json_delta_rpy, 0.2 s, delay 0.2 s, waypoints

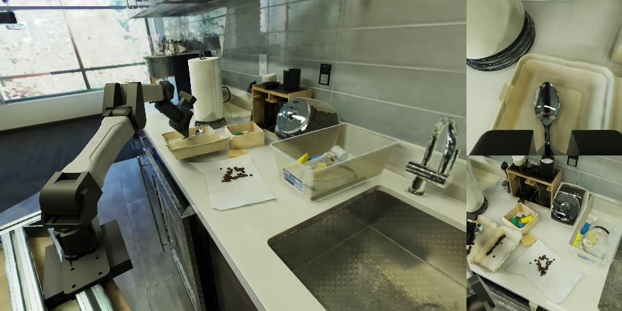R 427 481 32, 65 18 -74, 13 -98 -12, 5. Camera 73 -462 418, 47 76 -45, 83 -56 -6

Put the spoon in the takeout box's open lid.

{"arm": {"position": {"x": 0.2, "y": 0.2, "z": -0.3}, "rotation": {"roll": 0.8, "pitch": -0.3, "yaw": 0.0}, "grip": 0.00}}
